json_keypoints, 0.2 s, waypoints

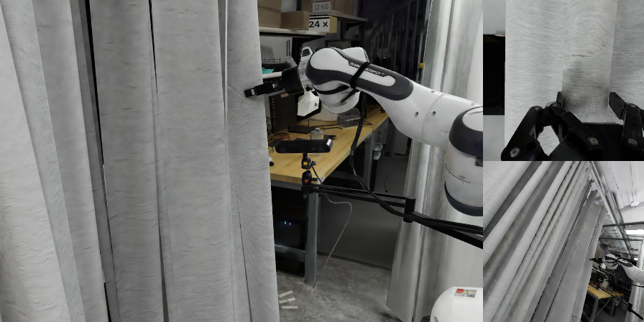R 548 -675 612, 94 -17 -29, 17 99 -2, 73. Camera 249 450 734, 27 -92 -28, -96 -28 0
{"arm": {"points": [435.1, -655.0, 646.9, 540.3, -720.9, 613.1, 556.1, -629.3, 611.2]}}

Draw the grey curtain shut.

{"arm": {"points": [432.3, -657.7, 646.0, 542.9, -701.3, 614.6, 550.9, -648.8, 614.7]}}
